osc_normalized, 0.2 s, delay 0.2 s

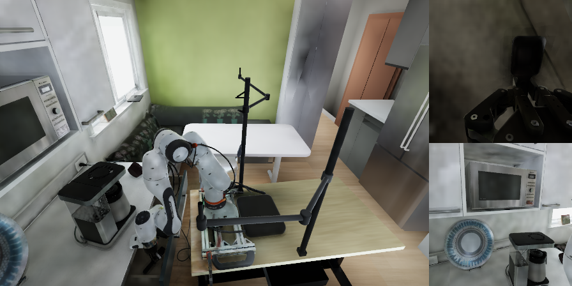R 344 217 -134, -1 -1 -100, -76 65 0, 19. Camera 79 891 976, -8 -86 -50, -100 9 0

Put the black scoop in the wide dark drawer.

[-0.001, -0.001, 0.003, 0.000, 0.000, 0.000, 1.00]
